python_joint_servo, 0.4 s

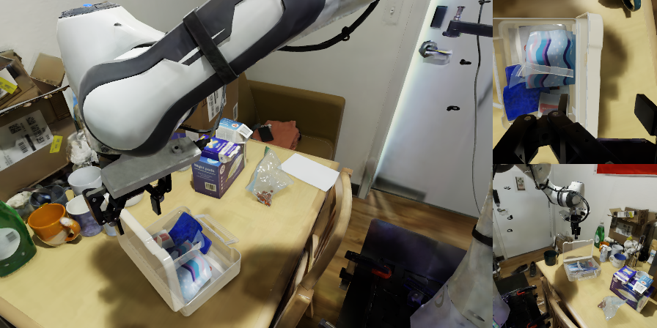R joints 8 11 9 -115 0 127 33, 569 179 259, 2 5 -100, 29 95 5, 70. Camera 214 420 673, 39 -70 -60, -88 -48 0
arm.servo_j([0.134, 0.194, 0.165, -2.006, 0.003, 2.220, 0.579])
arm.gripper.move(0.070)

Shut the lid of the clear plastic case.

arm.servo_j([0.091, 0.232, 0.169, -2.122, 0.052, 2.394, 0.500])
arm.gripper.move(0.048)
